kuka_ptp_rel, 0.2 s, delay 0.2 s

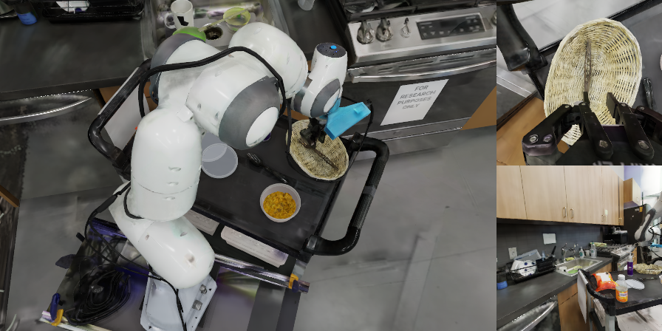R joints -32 16 3 -127 -10 141 -74, 466 -277 90, -8 -7 -99, -79 61 2, 34. Camera -230 -234 1078, 49 12 -86, 24 -97 0

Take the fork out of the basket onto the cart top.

PTP_REL {A1 0.09, A2 0.49, A3 -0.22, A4 -0.42, A5 -0.46, A6 1.21, A7 0.33}
GRIP(34.4)
